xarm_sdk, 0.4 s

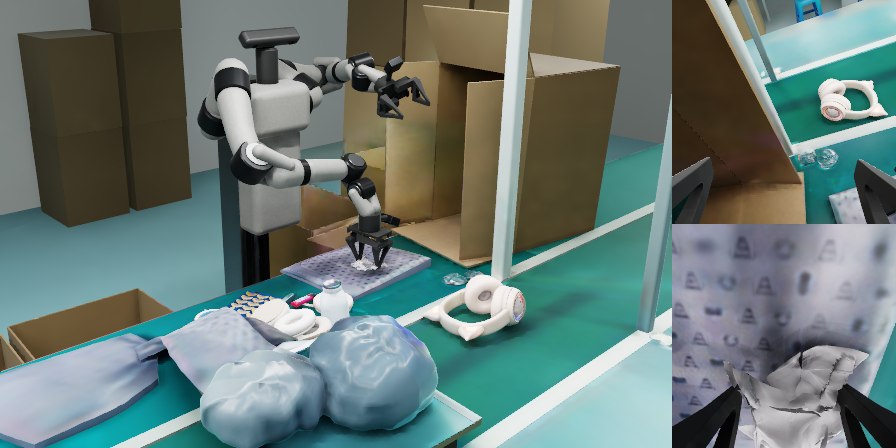R 333 54 51, -2 1 -100, 99 15 -2, 61. L 280 261 415, 93 -3 -37, -14 -95 -28, 89. Camera 1647 -1211 818, -71 62 -34, 66 75 0
right.set_servo_cartesian([332.8, 53.8, 51.0, -179.1, -0.5, 98.6])
right.set_gripper_position(577)
left.set_servo_cartesian([280.1, 260.9, 414.9, -142.6, -62.6, -42.5])
left.set_gripper_position(845)

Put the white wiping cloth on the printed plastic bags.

right.set_servo_cartesian([332.3, 64.2, 45.1, -180.3, -0.3, 98.8])
right.set_gripper_position(559)
